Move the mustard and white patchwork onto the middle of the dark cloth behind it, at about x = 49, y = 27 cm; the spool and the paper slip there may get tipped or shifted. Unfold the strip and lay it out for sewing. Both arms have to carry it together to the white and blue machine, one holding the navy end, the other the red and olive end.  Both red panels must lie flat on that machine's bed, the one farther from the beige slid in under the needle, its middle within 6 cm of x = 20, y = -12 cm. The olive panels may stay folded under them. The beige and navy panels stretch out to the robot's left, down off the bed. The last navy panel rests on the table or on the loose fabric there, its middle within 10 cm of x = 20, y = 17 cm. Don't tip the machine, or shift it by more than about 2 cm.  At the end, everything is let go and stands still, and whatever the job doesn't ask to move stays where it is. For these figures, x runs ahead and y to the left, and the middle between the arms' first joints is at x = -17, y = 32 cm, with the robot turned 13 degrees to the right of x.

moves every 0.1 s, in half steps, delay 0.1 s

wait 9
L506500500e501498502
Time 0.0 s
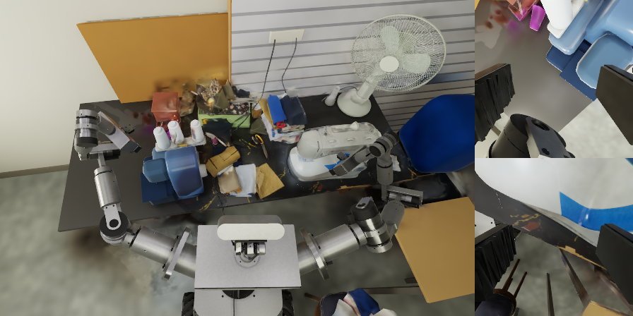C561 R623760383497597525579487559072e664743343 L401711382500595531574521436072e369700365

L520500502497504500500e504494502
L537502503496510501500e508488503
L554504504494512500500e514484507
L569506501493516498500e518478508
L582510501492518499500e521472509
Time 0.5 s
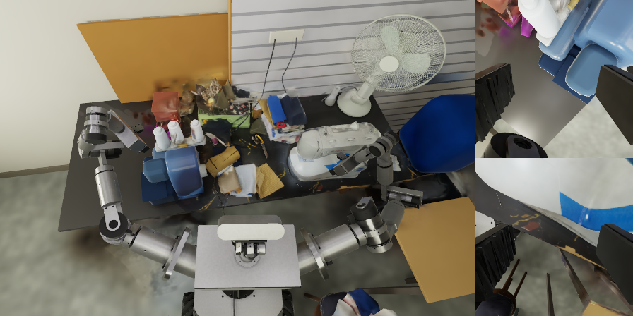C561 R623760383497597525579487559072e664743343 L411711382503596528569518430072e372697366

L592514500490518501500e526466509
L598518498489518499500e529462509
L602524497489516499500e531458508
L605526497489514499500e535456507
L602530500487512498500e538454504
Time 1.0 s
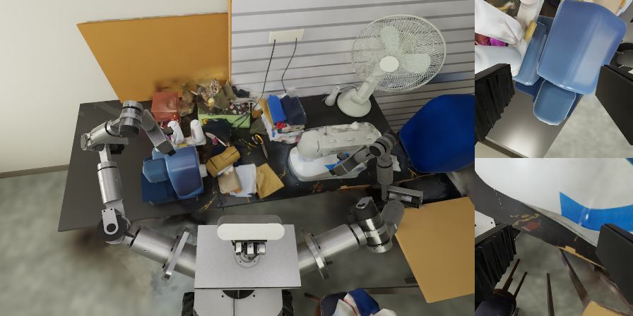C561 R623760383497597525579487560072e664743343 L438717382509598517556509418072e379687368

L598534503489510496500e537454503
L594538509492506497500e540452500
L587538515493502495500e540452497
L580538523496500495500e539452496
L573536533498498494500e540456495
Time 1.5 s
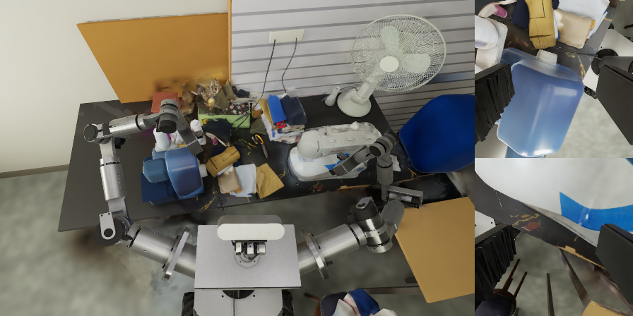C561 R623760383497597525579487560072e664743343 L465726384515599507551499414072e389675368

L562532542500494494500e536458493
L554530548505492493500e535460491
L544526552506492492500e529466491
L531520555506492495500e529470491
L522516557509492495500e526472491
